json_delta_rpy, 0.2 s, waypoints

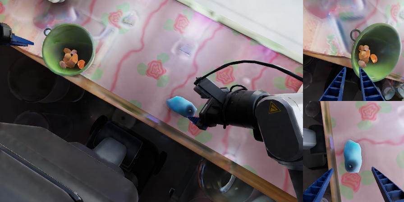R 325 -195 123, -15 42 -89, 97 -11 -21, 85. L 218 435 140, 30 -22 -93, 45 -83 34, 28. Camera 231 -102 704, 6 9 -99, 51 -86 -5

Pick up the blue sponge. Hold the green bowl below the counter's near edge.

{"done": true}
